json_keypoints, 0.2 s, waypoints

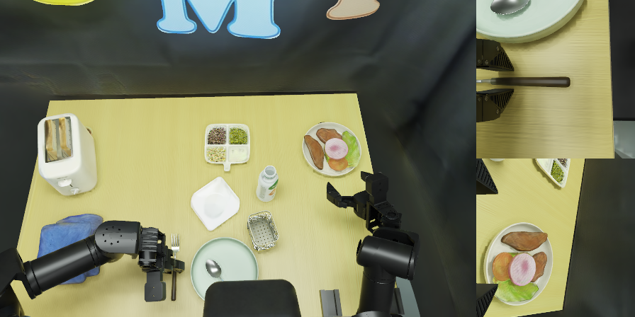R 484 -329 144, 78 24 -57, 29 -96 -1, 108. L 248 198 17, 1 -18 -98, 0 98 -18, 25. Camera 47 22 1205, 43 -3 -90, -4 -100 1
{"right": {"points": [390.3, -358.5, 213.3, 465.4, -268.0, 145.1, 502.6, -390.3, 143.6]}, "left": {"points": [247.1, 219.8, 135.1, 247.6, 220.5, 13.0, 247.8, 176.5, 21.0]}}

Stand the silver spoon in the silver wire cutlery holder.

{"left": {"points": [246.7, 220.7, 136.1, 247.3, 221.7, 13.9, 247.5, 176.2, 22.3]}}
